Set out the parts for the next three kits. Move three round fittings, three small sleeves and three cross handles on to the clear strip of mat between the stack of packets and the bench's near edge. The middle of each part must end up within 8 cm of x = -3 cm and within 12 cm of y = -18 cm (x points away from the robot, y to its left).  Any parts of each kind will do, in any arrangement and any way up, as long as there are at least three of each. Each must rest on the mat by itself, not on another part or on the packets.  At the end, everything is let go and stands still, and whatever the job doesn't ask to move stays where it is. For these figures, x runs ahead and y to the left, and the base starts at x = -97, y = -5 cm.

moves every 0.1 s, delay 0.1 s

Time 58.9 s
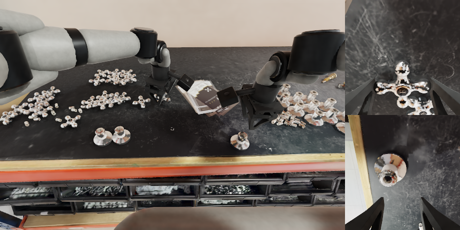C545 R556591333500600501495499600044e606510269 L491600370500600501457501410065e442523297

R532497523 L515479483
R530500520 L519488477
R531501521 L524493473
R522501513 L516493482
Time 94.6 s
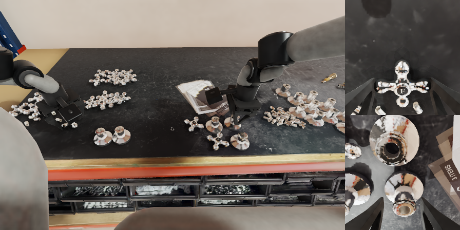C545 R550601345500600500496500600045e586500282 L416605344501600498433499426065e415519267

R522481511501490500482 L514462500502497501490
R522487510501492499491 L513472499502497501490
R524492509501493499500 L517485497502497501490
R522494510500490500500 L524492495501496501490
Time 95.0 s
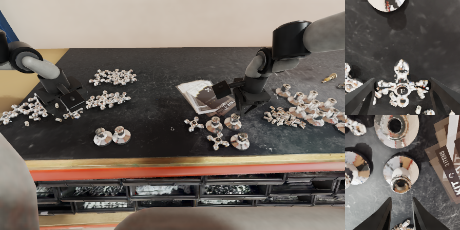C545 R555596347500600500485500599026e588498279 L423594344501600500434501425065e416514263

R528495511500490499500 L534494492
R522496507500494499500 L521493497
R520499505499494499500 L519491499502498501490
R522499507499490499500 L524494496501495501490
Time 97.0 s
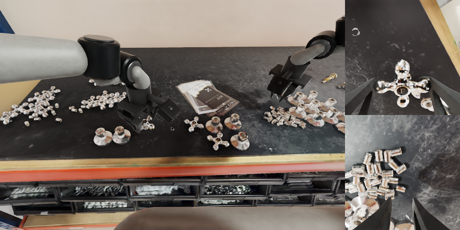C545 R589594362499600501430499571026e594509284 L480594333501600499446500416065e421513271

R524501508500489499500 L537496493
R517501504499493499500 L525496495501499500490
R514504503499494499500 L524496497
R514505503499491499500 L529497497501497500490
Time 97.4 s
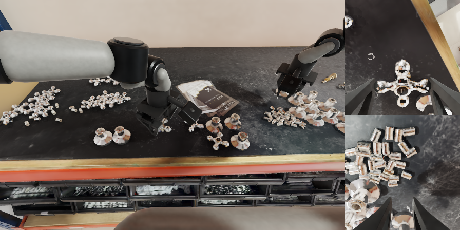C545 R595595365499600501422499562026e592514288 L492593330500600499448499414065e425514278

R518506505500491499500 L537497494
R513506501499494499500 L526496497501499500490
R506509498 L525497497
R503512497 L530498497502497500490
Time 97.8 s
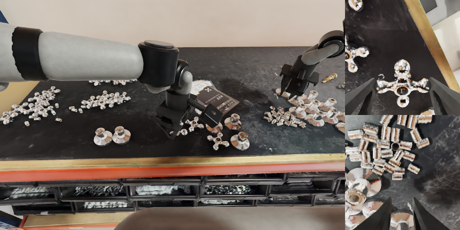C545 R600597367500600501416499554026e590518293 L503594327500600498450499413065e431516286

R503511498 L533498496
R504505498 L526506498501498500490
R504500500 L519511502502496500490
R503498501 L516513501502497500490
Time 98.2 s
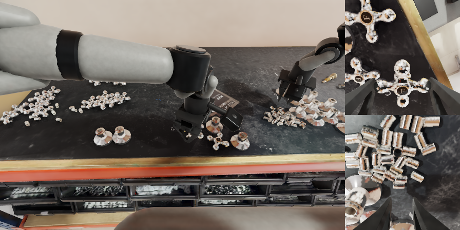C545 R600601366499600500416499554026e590520294 L514596325500600498453498412065e439519293

R503498500 L509513501502498500490
R505499498 L503511504502498499490
R505498498 L500509506502498500490
R504498499 L499507507503498500490
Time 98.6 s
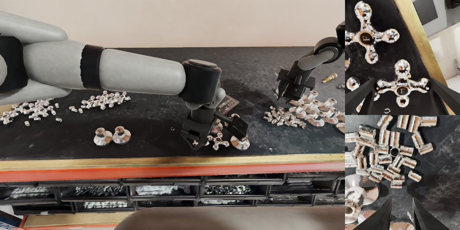C545 R599601367499600500415499553026e589520294 L518602324500600497455497411065e442524297

R503498499 L500504506503498500490
R503498499 L499504506503499500490
R502498500 L499504507503499500490
R502498500 L499504506503499500490
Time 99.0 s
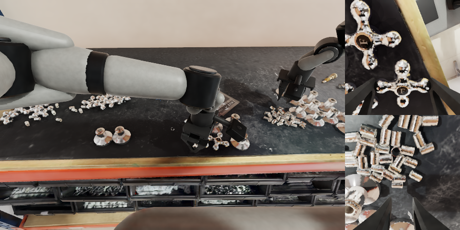C545 R599601367500600500415500553026e589520294 L518605324500600497457497410065e443526297

R501498500 L499502506
L498501507503500500490
L498499507503500500514
L498499507503499500514
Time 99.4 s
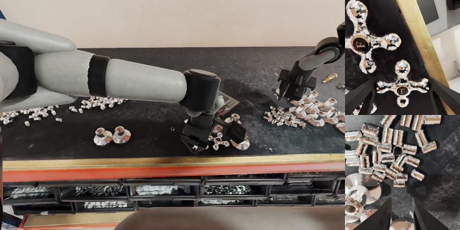C545 R600601367500600500416500554026e589520294 L518606324500600497457497410065e443527298

L498499507503499500512
L498498507
L498498507
L498498504
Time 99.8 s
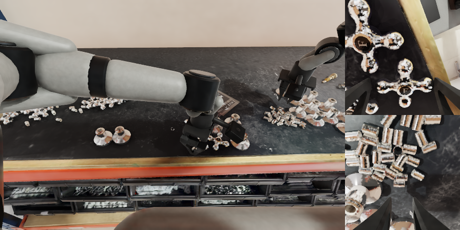C545 R600601367500600500416500554026e589520294 L518606324500600498457499410077e443527298

L499498502
L499498502
L499498501
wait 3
R501504497500504500500
R502508494500508500500
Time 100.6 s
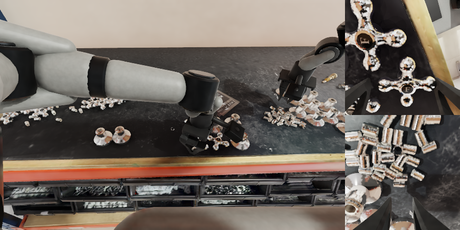C545 R600601367500600501416500555026e590520294 L518606325500600499457499410077e443527298

R503506494500505500500
R502503498500503500500
R500503501
R498506500500503500500
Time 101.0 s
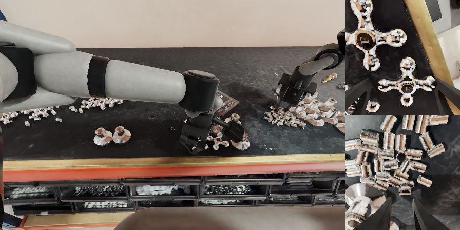C545 R601604365500600500420500560026e592520292 L518606325500600499457500410077e443527298

R498507499
R498508498
R500507498
R500506499
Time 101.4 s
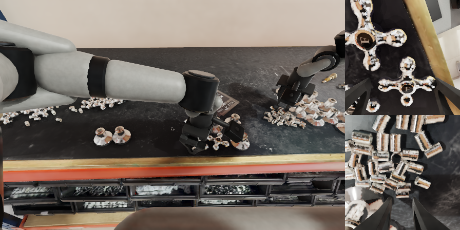C545 R601606365500600501422500562026e592521292 L518606325500600499457500410077e443527298

R500505499
R499504500500500500474
R500502500500500500474
R499502499500500500488
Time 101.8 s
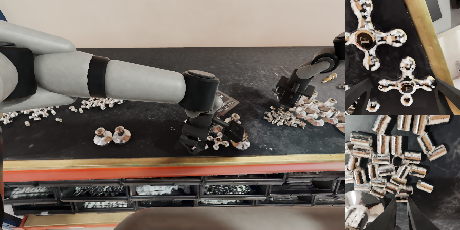C545 R601607365500600500422500562013e592521292 L518606325500600499457500410077e443527298

R499502499500500500488
R499501500500500500488
R498501500
R499501499
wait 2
R500490499 L500490500
R500479499 L500481500
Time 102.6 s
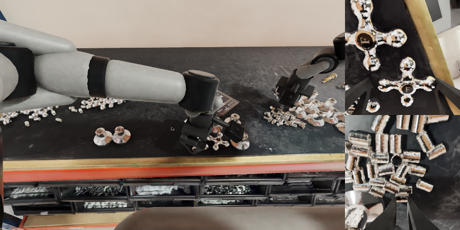C545 R601607365500600501422499562013e592520291 L518606325500600499457500410077e442527297

R493471492500505500490 L491473503
R488464488501511500490 L481471505
R484473483501512499490 L472476507
R482483479501511499490 L470479507
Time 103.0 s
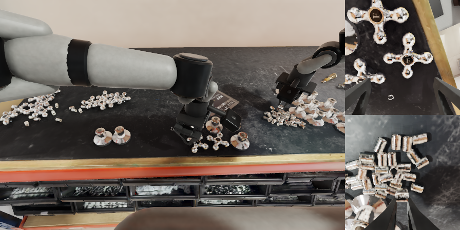C545 R596600361499600500428500569013e595514285 L513597328501600502457502410077e438521293

R480490477500509500490 L472483505
R480491477500510500490 L474484505
R480490477501511500490 L474484504
R478490477501509500490 L474485505
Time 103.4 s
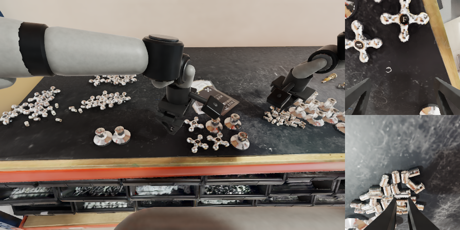C545 R587599351500600500439500579013e598505276 L502591332501600501458502409077e431516285

R477491477501510500490 L476486505
R476491477501511500490 L478488504
R477492479501509501490 L480489504
R478493480501510501490 L481490503
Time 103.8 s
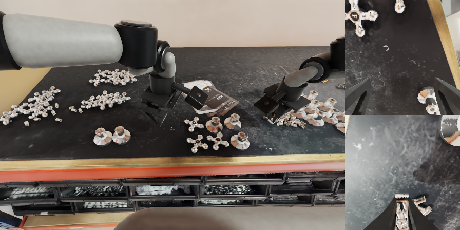C545 R577599341501600499450501587013e598500268 L493587335501600501457502410077e426512279

R478495479501512500490 L483490503
R482495484501509500490e503495489 L487492502
R486499488501509500490e504499494 L494495500
R490504490501511500490 L500497497
